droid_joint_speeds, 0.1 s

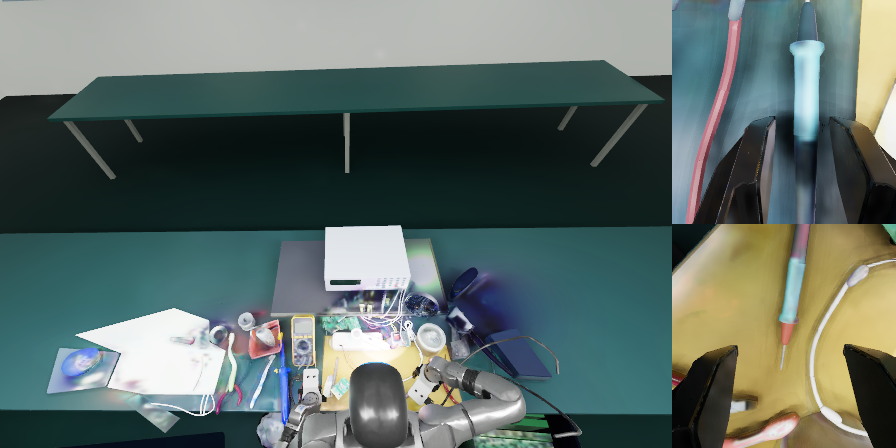R joints -55 -89 80 -35 -12 0 50, 153 -185 93, -5 10 -99, 67 74 4, 50. L joints 20 37 -6 -36 -54 48 37, 159 184 15, 53 1 -85, 2 -100 0, 26. Camera -58 72 1180, 64 2 -76, 0 -100 -3

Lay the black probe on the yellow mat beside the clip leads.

[-0.04, -0.11, -0.03, -0.04, 0.06, -0.07, 0.03, 0.39, -0.01, -0.02, -0.05, 0.07, 0.07, -0.05, -0.04, 0.68]
